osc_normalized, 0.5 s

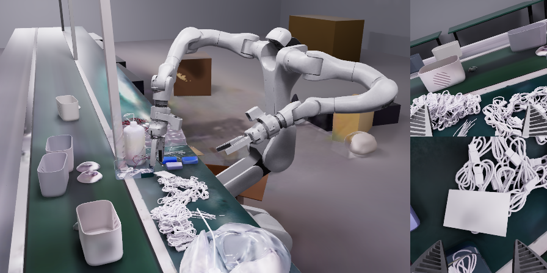R 567 -1 78, 15 14 -98, 56 81 21, 87. L 367 265 200, 93 1 -36, -10 -95 -30, 119. Camera 959 1686 819, -32 -88 -34, -94 34 0

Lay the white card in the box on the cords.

[-0.069, 0.055, -0.023, 0.044, 0.013, -0.112, -0.76, 0.000, 0.000, 0.000, 0.000, 0.000, 0.000, -0.99]
